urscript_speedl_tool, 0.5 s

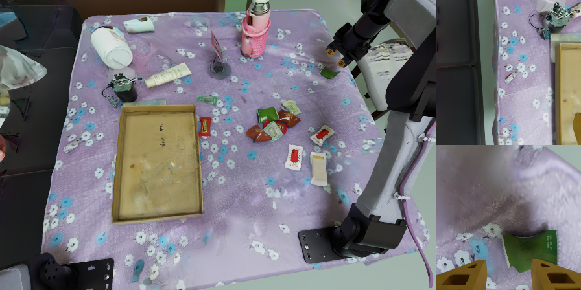R 402 491 545, 5 96 29, 66 18 -73, 27. L -364 240 201, -5 87 49, 99 0 11, 93. Camera 559, 5 90 42, 100 -5 0

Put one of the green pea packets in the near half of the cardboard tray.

speedl(in_tool([0.002, -0.002, -0.001, 0.01, 0.02, 0.00]), a=5) # right
rq_move(56) # right
speedl(in_tool([0.000, 0.000, 0.000, 0.00, 0.00, 0.00]), a=5) # left
rq_move(0) # left
